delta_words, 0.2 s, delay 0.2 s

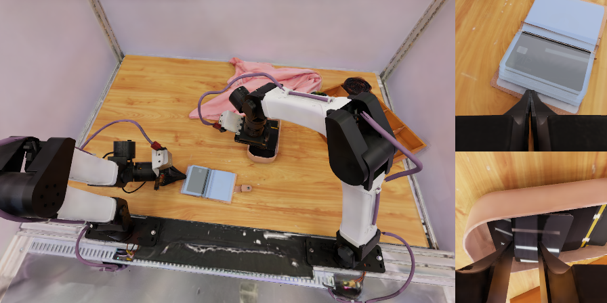R 112 665 423, 0 98 19, 22 -19 96, 27. L -143 693 315, 93 33 18, 18 2 -98, 0. Camera 714, 0 86 50, 100 0 0

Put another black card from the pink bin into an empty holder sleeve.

R right 1 down 6 near 1 tipnear 1 ccw 1 close 1 L left 4 down 8 near 4 tipnear 2 ccw 1 tipleft 2
